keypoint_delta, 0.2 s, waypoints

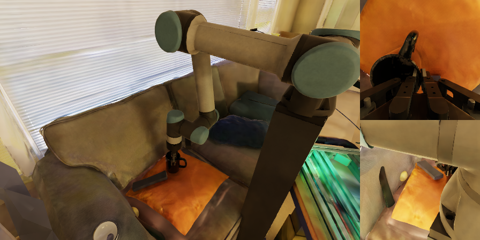R -36 708 683, -5 100 2, 5 2 -100, 6. Camera 907, 0 55 84, 100 0 0

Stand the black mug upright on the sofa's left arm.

R500484500500501494499500506
